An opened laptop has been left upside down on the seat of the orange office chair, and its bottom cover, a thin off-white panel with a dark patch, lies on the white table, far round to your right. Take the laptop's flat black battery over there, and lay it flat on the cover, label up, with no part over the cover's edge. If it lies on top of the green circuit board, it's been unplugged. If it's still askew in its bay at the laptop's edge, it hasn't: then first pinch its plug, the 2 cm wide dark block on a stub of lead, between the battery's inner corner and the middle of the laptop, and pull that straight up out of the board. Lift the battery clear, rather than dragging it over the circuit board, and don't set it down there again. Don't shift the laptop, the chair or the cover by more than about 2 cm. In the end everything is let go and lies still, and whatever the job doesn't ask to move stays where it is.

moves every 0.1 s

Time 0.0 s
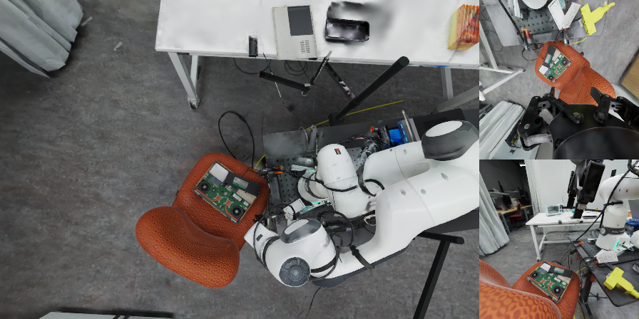C578 R514730232482597514503515401089e630639279

R498504503500499500460
R495508506499498499460
R490517513498495498460
R484524520498493497460
R480531526497491497468
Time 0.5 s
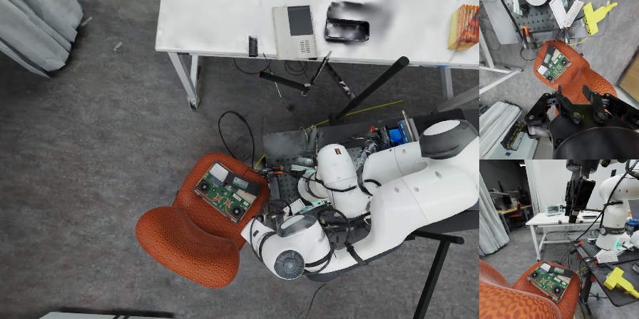C578 R512734234483598512506513401053e627637279

R478533530498490496477
R478534530498490496486
R478534530498489496500
R478534529497489497500
R478535529497489497500
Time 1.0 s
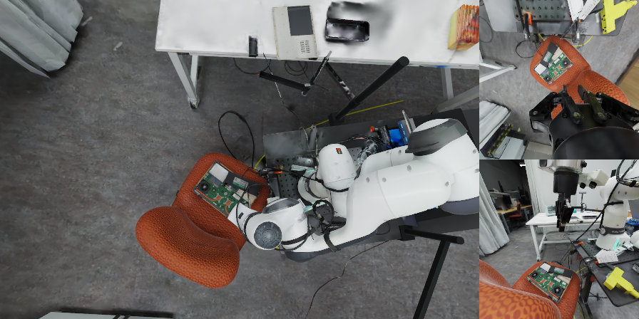C578 R505746244487599506518508402035e616632277

R479535528498489497500
R479535528498489497500
R479536527498489496500
R479536528498489496500
R479537528498489497500
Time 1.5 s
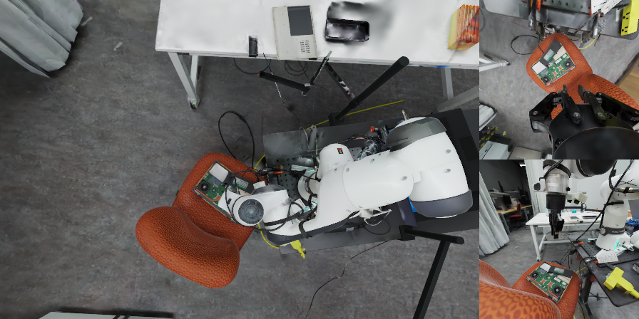C578 R499757253491600501528504404035e602628276

R477536527499489497500
R477536526499489497500
R476536525499488497500
R476537525499488497500
R476539525499489497500
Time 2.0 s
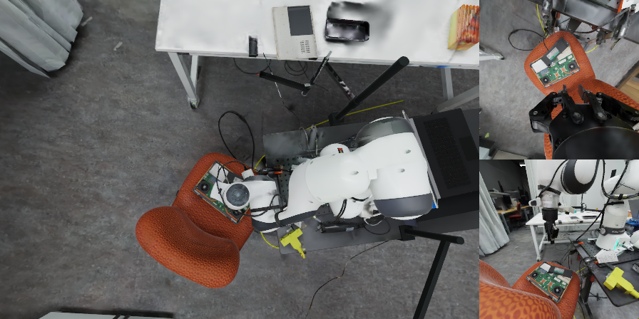C578 R493771263495600498542501409035e581627276

R477540523498489497500
R477541523498489497500
R478541522498489498500
R479542522499490498500
R480543521499489498500
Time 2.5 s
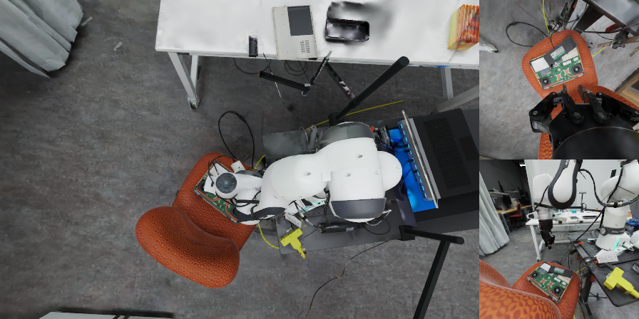C578 R487784269498600496552497415035e562631274

R481544521499489499500
R481545519499489499500
R483546516499489500500
R484546513500489500500
R486547511500489501500
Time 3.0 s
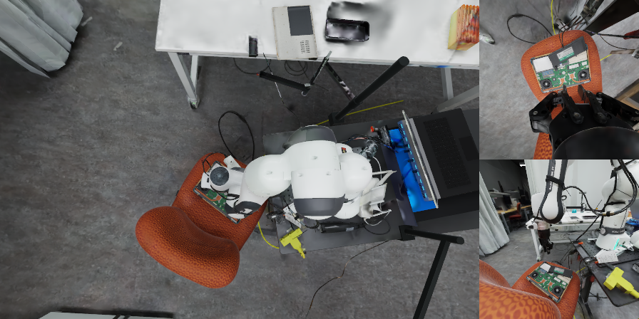C578 R483801277501600496564496423035e543640276

R487548510500489501500
R488548509500489501500
R488548509500490501500
R488548509500489501500
R489549508500489501500
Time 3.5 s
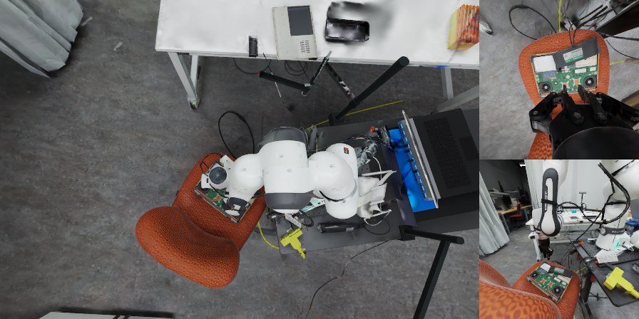C578 R480817280502600497572496431035e528652279

R489549508500490502500
R490549507500491502500
R491549506500492502500
R491549505501493501500
R492546504501494501500
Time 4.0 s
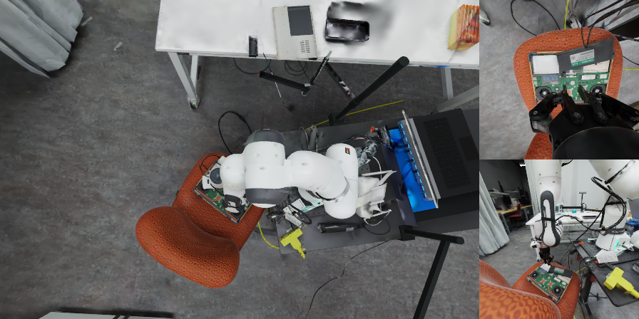C578 R479832282502600498578497437035e518665281

R492536503501495502500
R493531504501496502500
R495525504501497502500
R495522504501497501500
R496519504501497501500
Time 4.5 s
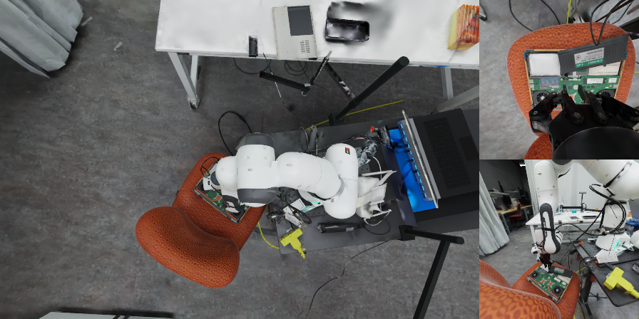C578 R478844282501600498579498439035e512676282

R496516504501497501500
R497512505502498501500
R497510505502498501500
R498510505502498501500
R498511504502498501500
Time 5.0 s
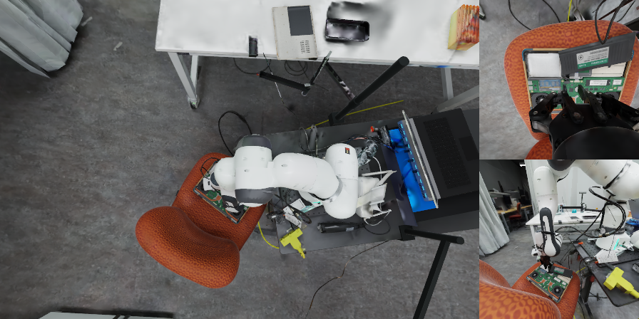C578 R478848282501600499579498439035e511680282

R498510504502498501500
R498508504502498501500
R498505504
R498503504
R498502504
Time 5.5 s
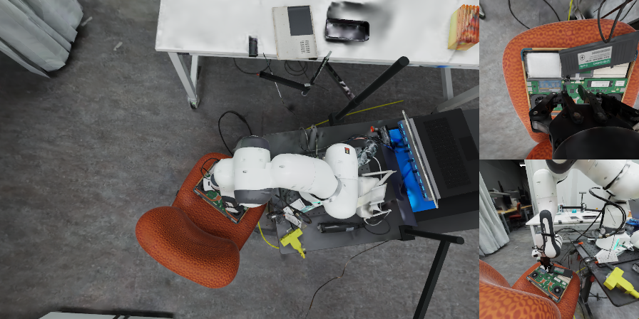C578 R478850282501600499580498439035e510682282

R499501504
R500501503
hold
hold
hold
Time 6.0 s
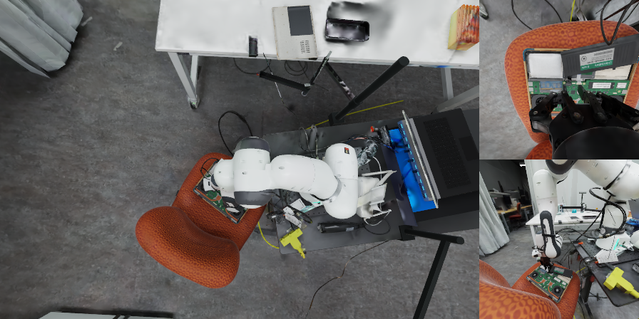C578 R477851283500600500581500441035e510683281

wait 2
R499502499
R499505499
R498508499
R498510499
R497511499
R497511499
R496511498
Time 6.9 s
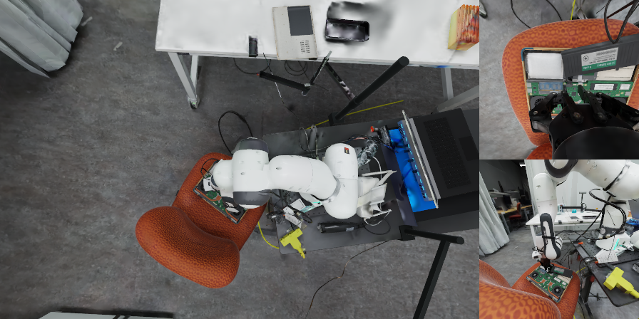C578 R477854283501600500581500441035e509686281

R496511498
R496510498
R497510499
R498511499
R498509499
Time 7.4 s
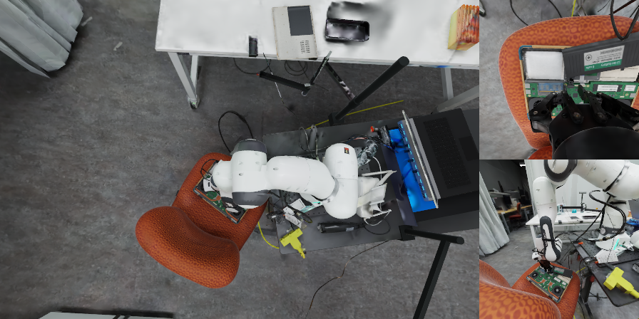C578 R476857283501600500581500441035e508689281

R499509499
R499509499
R499508500
R498508500
R498507500
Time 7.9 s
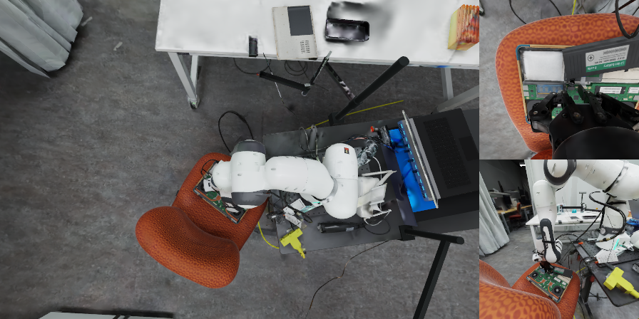C578 R476859283501600500581500442035e507692281

R498506499
R499505499
R499505499
R499506499
R500500500500500500500
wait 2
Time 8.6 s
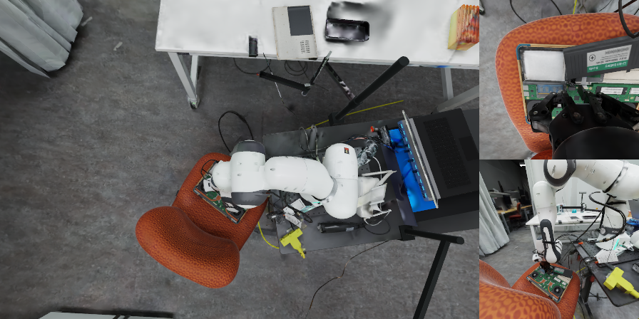C578 R476860283500600501582500442035e507692281

hold
hold
R500500499499502500493
R500501498499503500493
R500501497499503500500
R501501497
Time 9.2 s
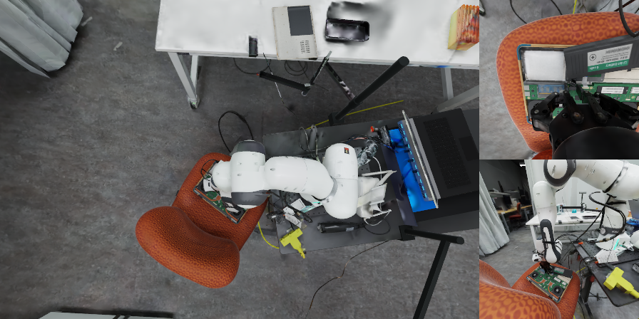C578 R476860283500600501581501441028e507692281

R501501497
R501502497
R501503497
R501504497
R501504497
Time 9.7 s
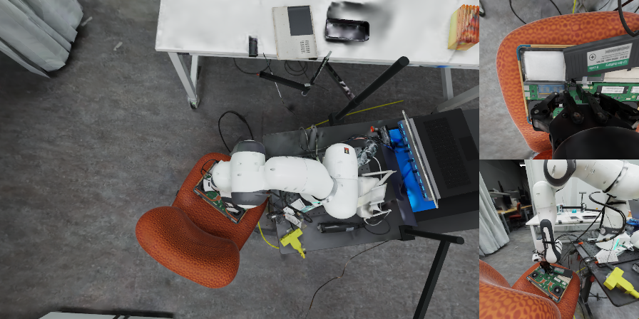C578 R476860283500600501580501440028e507692281

R501504497
R501505497
R501505497
R500500500500500500500
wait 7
R501500499
R502500498499499500500
R502501498
R502501498
R502502498
R502503498
R502503498
R502503498
R502503498
R502503498
R502503498
R502503498
R502503498
R502503498
R502503498499499499472
R502503498499499499472
R502503498499499499476
R500502500500499500481
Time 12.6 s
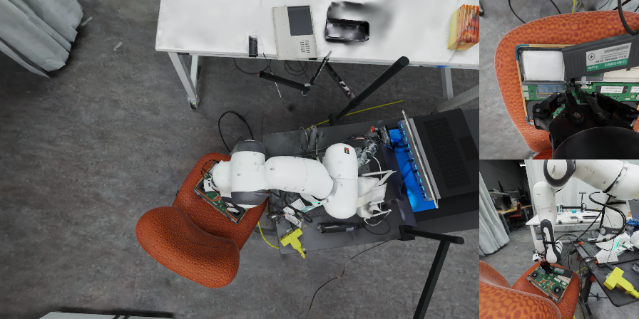C578 R476860283500600500580500440019e507693281

R500502500500500500481
R500502500500500500482
R500502500
R500502500
R500502500
R500502500
R500502500
R500502500
R500502500
R500502500
R500502500
R500502500
R500502500
R500502500
R500500500
R500498500
R500496500
R500494500
R500492500
R500490500
R500488500
R500486500
R500486500
R500487500
R500487500
R500487500
R500487500
R500487500
R500488500
R500489500
R500490500
R500491500
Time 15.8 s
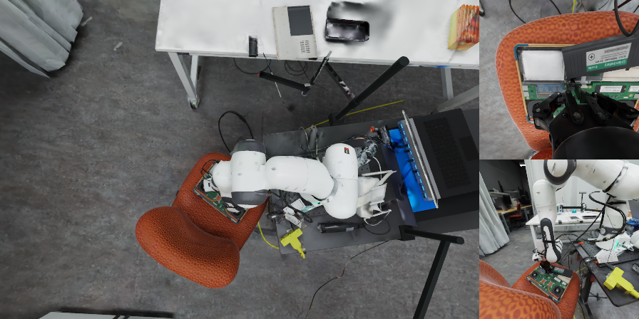C578 R476858283500600500580500441019e508691281

R500493501
R500497501
R501503500
R501507500
R500508501
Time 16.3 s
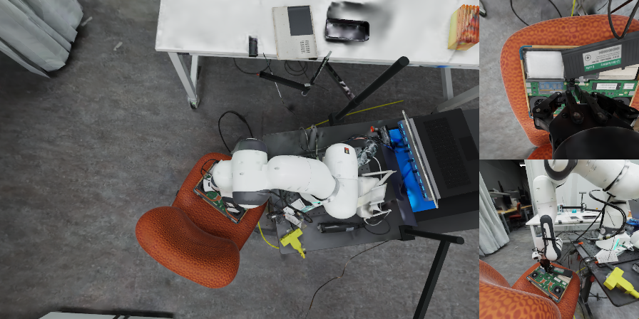C578 R476855283500600500580500441019e508688281

R500508501
R499508501
R498507501
R497506501
R496505501
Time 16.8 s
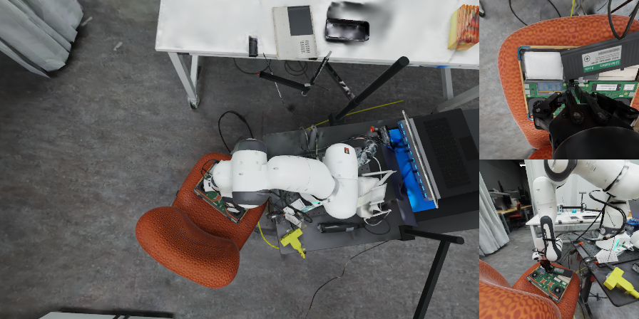C578 R477857283500600500580500441019e508689281

R497503501
R498501501
hold
hold
hold
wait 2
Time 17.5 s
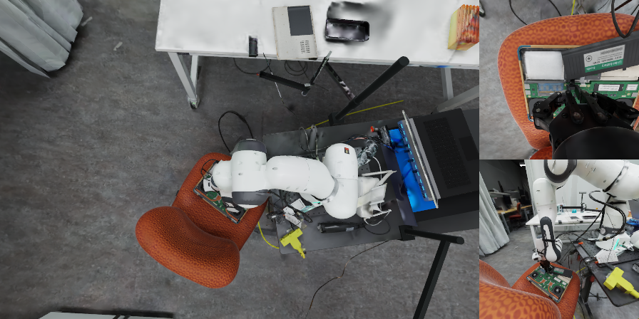C578 R476857283500600500580500440019e508690281

R500499500500499500540
R500498500500500500540
R500497500500500500540
R501496500500500500540
R502491501500495499540
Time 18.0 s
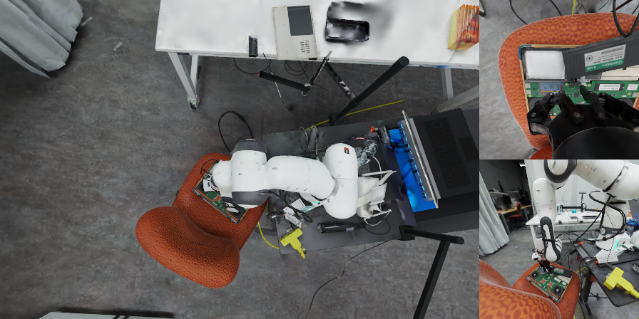C578 R475857283500600500581500441049e508689281

R503486501500490499540
R505481503499483499535
R509478504499477499526
R514478506498473498518
R517480508497472498509
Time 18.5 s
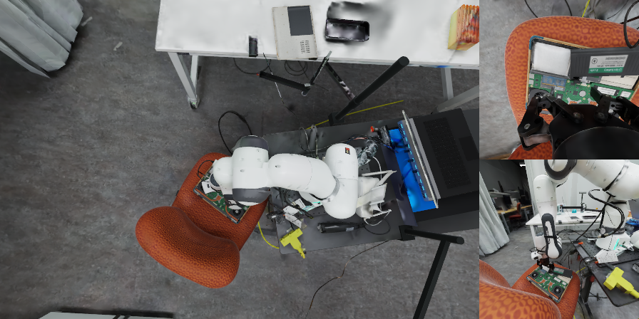C578 R474854283498600500590501457088e509687283

R518483508497471498500
R518485507496471498500
R517488504496471497500
R516490501495471497500
R515492500495471498500
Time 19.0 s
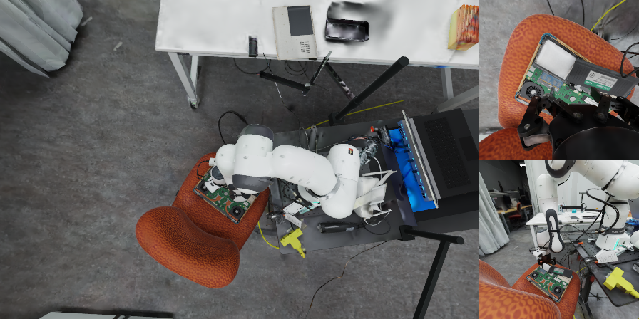C578 R478851287500600497599500490089e511684291

R514493500494471498500
R515494501494471497500
R515494501494472497500
R513494501494472497500
R512495501494471496500
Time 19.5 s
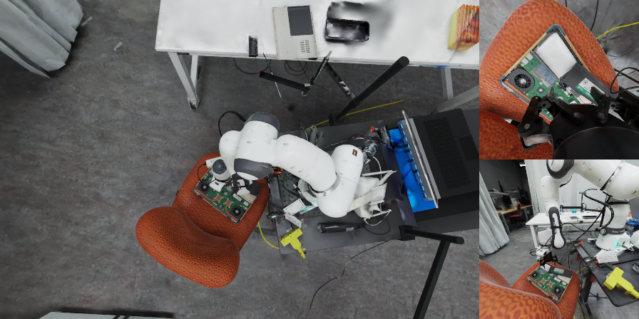C578 R483851289505599491596497527089e514683302

R511496500494471496500
R509497500494471496500
R509498499493471495500
R509499498493472495500
R509500498493472494500
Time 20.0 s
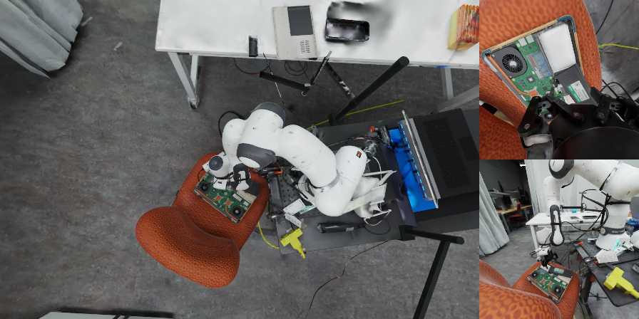C578 R487850291515598489581494558089e518683311

R510502497493472494500
R510504496493472494500
R509505494493474494500
R507505493493480495500
R506505493493480495500
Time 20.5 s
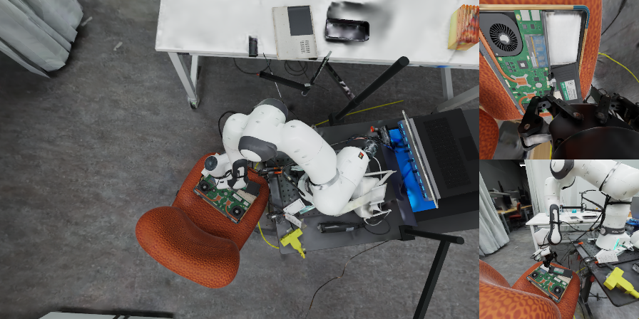C578 R491851292526596490560492579089e519684315

R507505493493479495500
R506505493494482496500
R504504493494485497500
R504504493494487497500
R503503493495490497500
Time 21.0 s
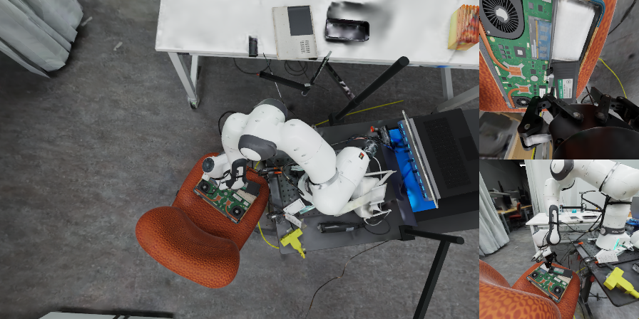C578 R493852293532595492545492589089e519686316

R501503492496494498500
R500502492496496499500
R500502492496497499500
R501502492496497499500
R501501492496497499500
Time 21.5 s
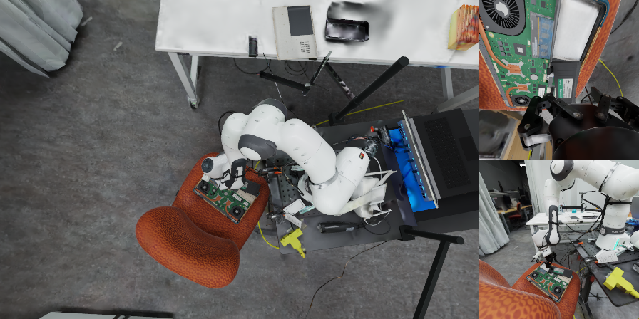C578 R493852292533594492542493591089e519686316

R500501493497498500500
R500501495
R500501497
hold
hold
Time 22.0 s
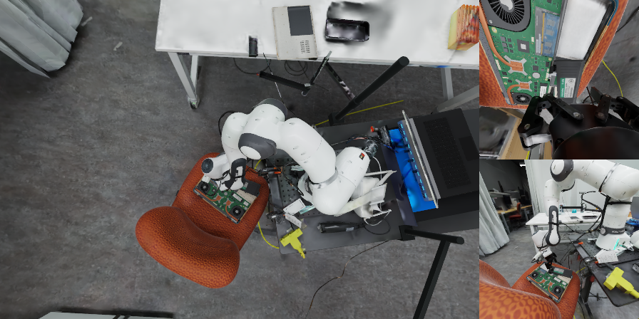C578 R493852291533594491540495591089e520687317

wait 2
R501502499
R503506499
R506513498499500500500
R509519498
R510523498
R509524500
R505521501
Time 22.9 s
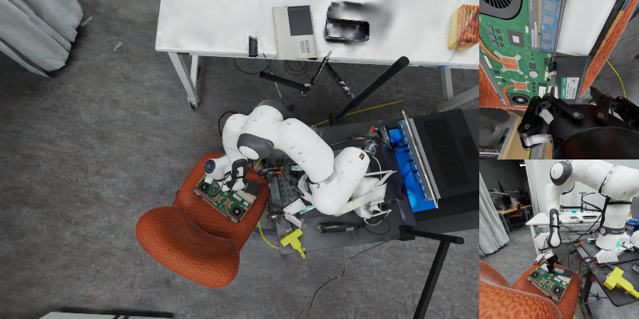C578 R497858289535593488541496591089e519692318

R503519502500499503500
R501516502501498503500
R501514503502498503500
R500511503502498503500
R500511503502498502500
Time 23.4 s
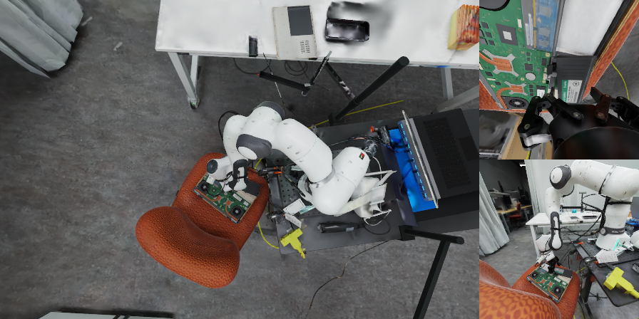C578 R499862288534593487541498591089e518696318

R501512503502498502500
R501511503502498502500
R501510504503498502500
R500509504503498503500
R499507504503498503500
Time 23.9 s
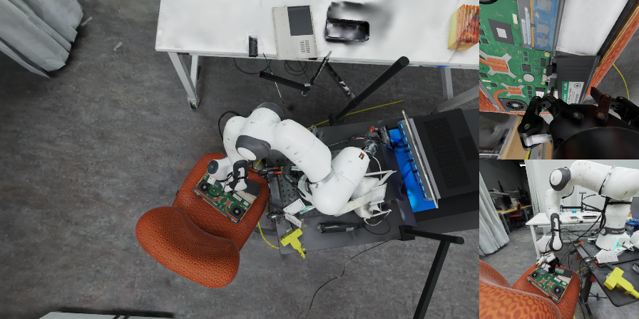C578 R500864288535593487541498591089e518698318

R499505504503498503500
R499504504502499502500
R498504504502499502500
R499504504502499502460
R499503504502499502460
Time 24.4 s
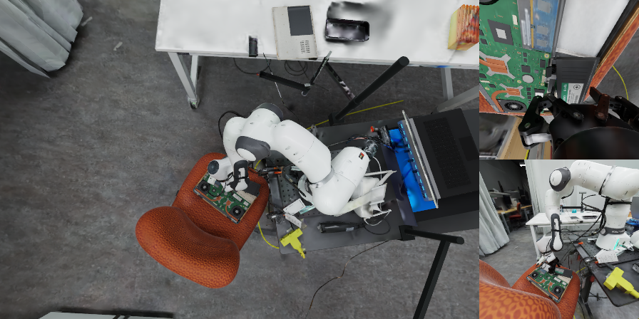C578 R499865288533593488540498592081e517698317

R500502502502500501460
R500501501502500500460
R501500501502501500460
R501500502502501500460
R501500502502501500460
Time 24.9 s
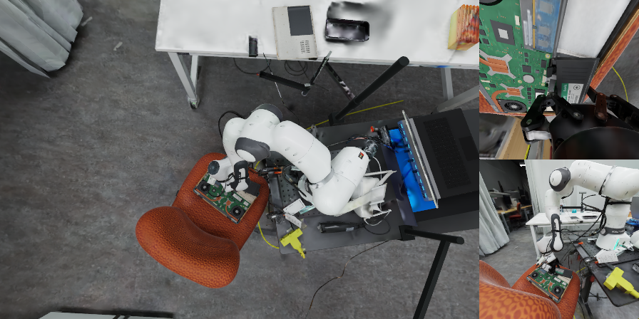C578 R499865288533594488539498592074e517698317

R501500502
R501500502
R501500502
R501500502
R501500502
R501500502
R501500502
R501500502
R501500502
R501499502
R501499502
R501500502
R501497502
R501495502
R501492501
R501489501
R498483501
R495478500
R489470498
R484462495
R476451495501505499490
R470441496500509498490
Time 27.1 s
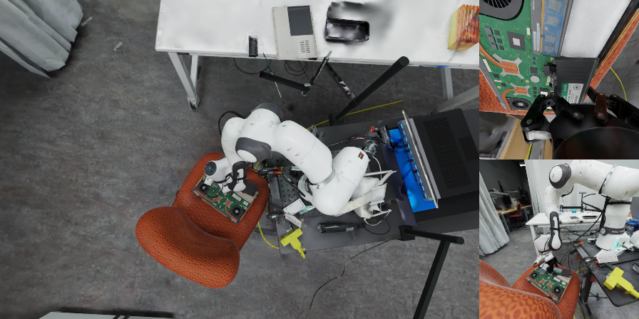C578 R495861288532594489539497592074e517695316

R460430503499516499490
R459423511499522498490
R467425518499525498490
R475429522499527497490
R483435522499528497490
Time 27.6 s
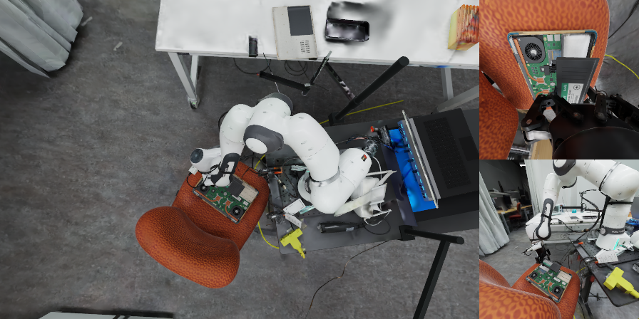C578 R475839293524595480563500578074e524681320

R488438520498528497490
R492439519498528496490
R493439518498528496490
R493439519499528496490
R493438519499528497490
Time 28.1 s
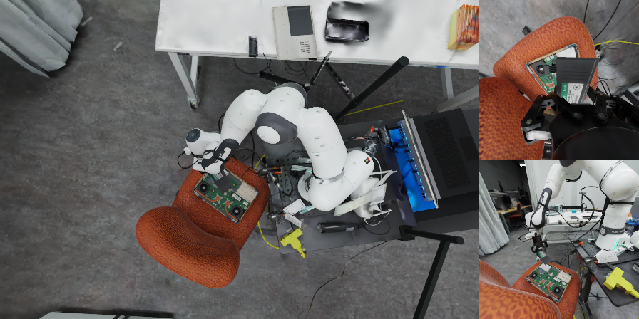C578 R467822303515595472586501551074e533671325

R493437519499528497490
R493436520498528497490
R493435522498528497490
R492434523498528497490
R491432525498528497490
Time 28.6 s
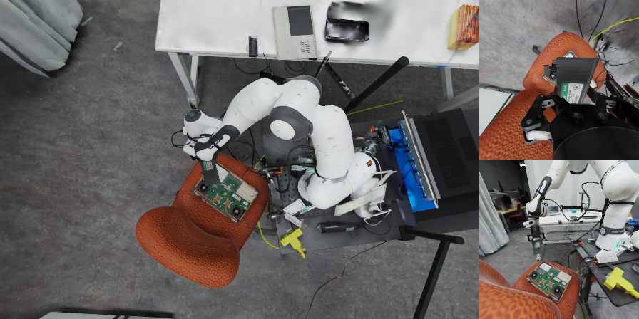C578 R459804313504594467598503518074e541661325

R490431526498527497490
R488429528498527497490
R486427529498528497490
R484425531498528497490
R482424533498528497490
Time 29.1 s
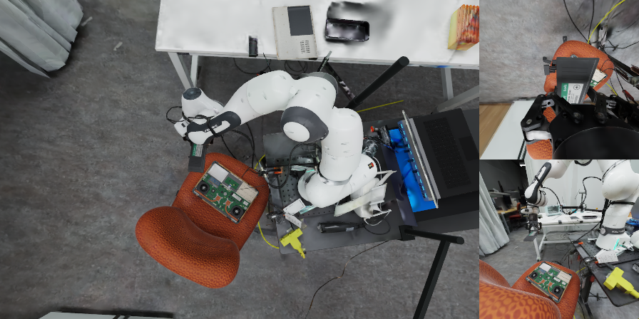C578 R451783327493594468599502484074e548652321

R481423534498527498490
R481422535497527498490
R481422536497527498490
R481423538497527498490
R481424539497527499490
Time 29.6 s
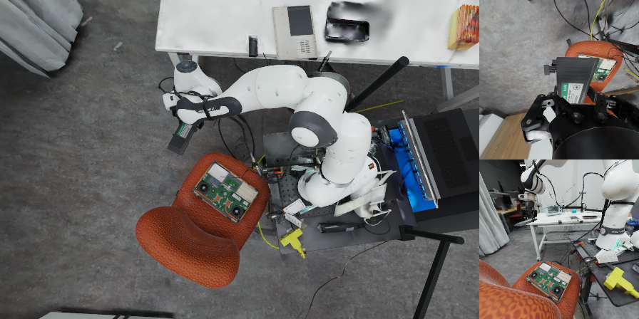C578 R443762342484595472589502455074e552647317

R480424538496527499490
R480424537496527499490
R479425537496526499490
R480432531496523499490
R482438526496521499490
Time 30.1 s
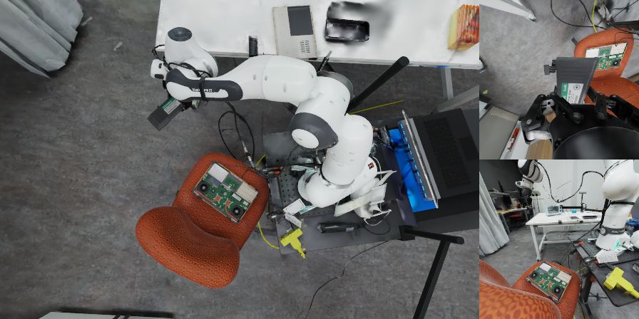C578 R435738359475594479570503429074e553646316

R486452518496516499490
R490464512496512499490
R494477505497507499490
R497486501497504499490
R498491498497503499490
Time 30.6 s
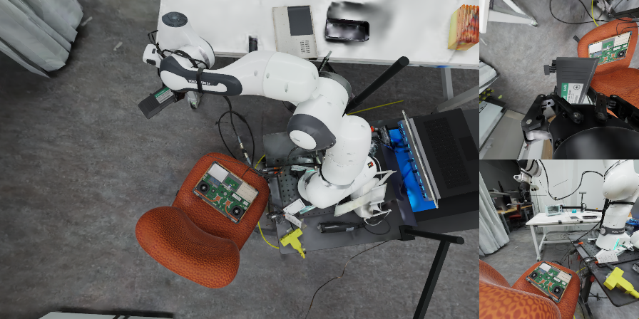C578 R431727365472594482560502420074e552646315

R499492497497502499490
R500491498497502499490
R500491498
R500493499
R500496499
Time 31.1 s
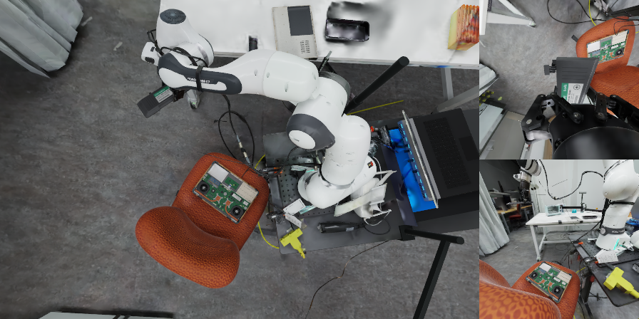C578 R431725364473594481558500419074e551646315

R500499498
hold
hold
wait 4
R502502506500501500490e501500501
R508508522500507500490e502502505
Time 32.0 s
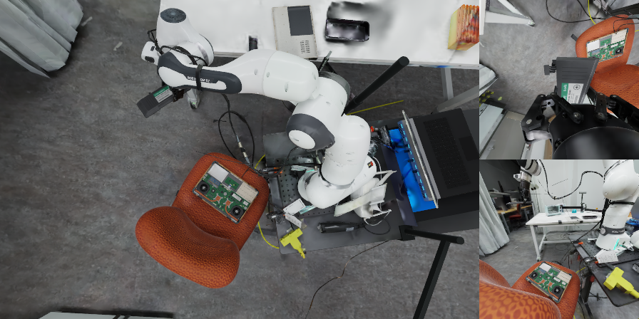C578 R431725364473594480558499418074e551646315

R517517547499517499490e503506512
R529527576499527498490e505511520
R543538603499537498490e508516529
R560547623499546498490e511521536
R545536592499535499490e508518528
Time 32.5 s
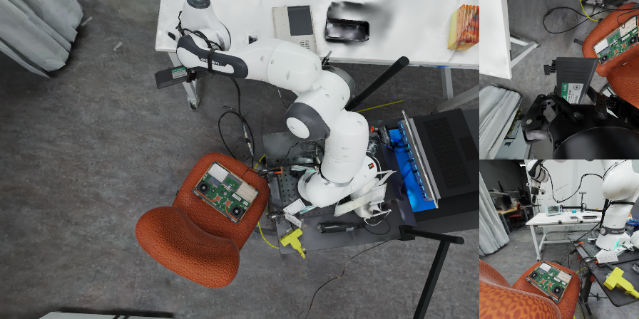C578 R448737395471595489521495402074e554650323

R557541598500538498490e510520530
R572545607500545498490e512523532
R555533582501536498490e509518524
R579541594502541497490e514523529
R602548602502548497490e519526532
